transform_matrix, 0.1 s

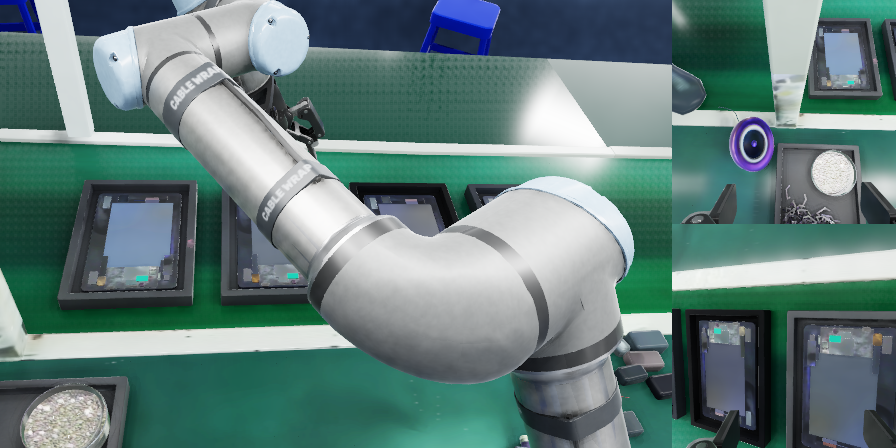R 707 -88 253, -1 -40 -91, 0 91 -40, 87. L 368 343 430, 46 1 -89, 3 -100 0, 88. Camera 1 1 864, 68 -17 -71, -12 -98 12
right matrix: -1.000 -0.005 -0.007 0.707 -0.002 0.915 -0.404 -0.088 0.008 -0.404 -0.915 0.253; gripper: 0.087
left matrix: 0.886 0.026 0.462 0.368 0.024 -1.000 0.012 0.343 0.462 0.001 -0.887 0.430; gripper: 0.088

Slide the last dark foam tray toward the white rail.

right matrix: -1.000 -0.002 -0.002 0.705 -0.001 0.914 -0.406 -0.091 0.003 -0.406 -0.914 0.259; gripper: 0.088
